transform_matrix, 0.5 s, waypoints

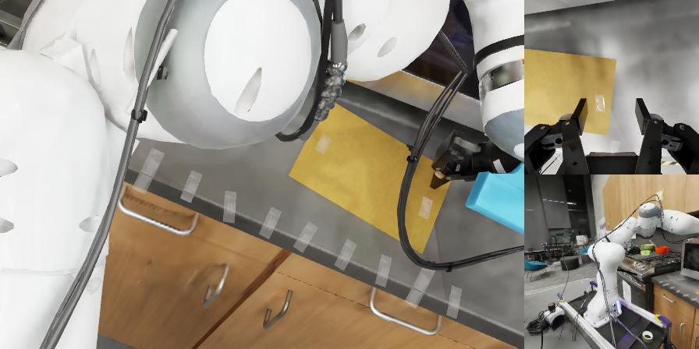R 348 -554 196, 11 1 -99, -46 -88 -6, 60. Camera 3 2 1008, 39 -33 -86, -13 -95 30
matrix: 0.880 -0.463 0.111 0.348 -0.467 -0.884 0.014 -0.554 0.091 -0.064 -0.994 0.196; gripper: 0.060

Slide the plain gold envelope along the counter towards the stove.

matrix: 0.879 -0.462 0.118 0.360 -0.471 -0.880 0.060 -0.539 0.076 -0.109 -0.991 0.166
